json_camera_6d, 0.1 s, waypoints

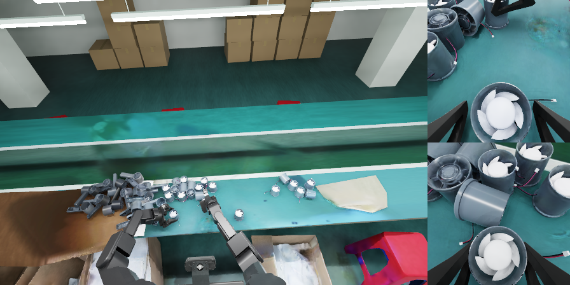R -50 379 1333, -30 1 95, 90 -33 28, 53. L -249 451 1284, 78 16 60, 37 67 -65, 76. Camera 1267, -3 -69 -72
{"right": {"position": [-0.050, 0.379, 1.333], "rotation": [-0.314, -0.945, -0.090, 0.902, -0.327, 0.283], "gripper": 0.053}, "left": {"position": [-0.249, 0.451, 1.284], "rotation": [0.503, -0.729, -0.463, 0.369, 0.666, -0.648], "gripper": 0.076}}

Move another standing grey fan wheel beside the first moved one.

{"right": {"position": [-0.050, 0.380, 1.333], "rotation": [-0.314, -0.945, -0.090, 0.900, -0.327, 0.288], "gripper": 0.041}, "left": {"position": [-0.258, 0.429, 1.255], "rotation": [0.502, -0.728, -0.468, 0.357, 0.667, -0.654], "gripper": 0.078}}
